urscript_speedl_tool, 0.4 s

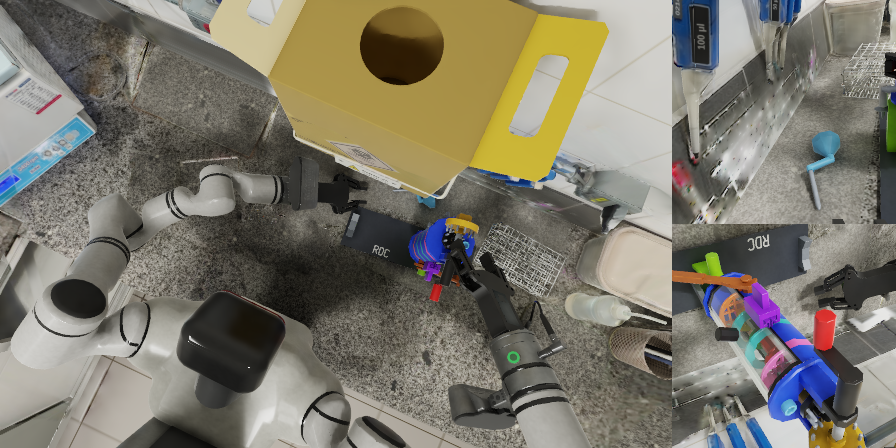R 206 569 14, -9 63 77, -84 -47 28, 57. L 56 856 160, 86 52 4, -5 17 -98, 23. Camera 933, 0 99 11, 100 0 0

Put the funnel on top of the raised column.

speedl(in_tool([0.000, 0.000, 0.000, 0.00, 0.00, 0.00]), a=5) # right
rq_move(22) # right
speedl(in_tool([-0.035, -0.026, 0.070, -0.02, -0.15, -0.25]), a=5) # left
rq_move(161) # left
